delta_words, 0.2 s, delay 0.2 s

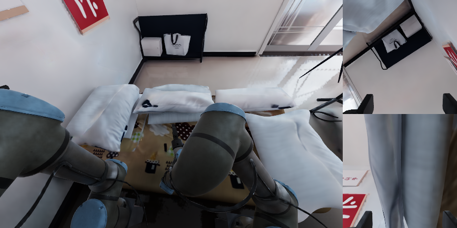R -24 763 483, -18 0 98, 3 100 1, 87. L -682 308 393, 28 21 94, -78 -51 35, 88. Camera 907, -4 78 63, 100 5 0

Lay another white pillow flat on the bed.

R left 35 up 7 near 34 tipnear 1 ccw 9 tipright 1 open 1 L right 0
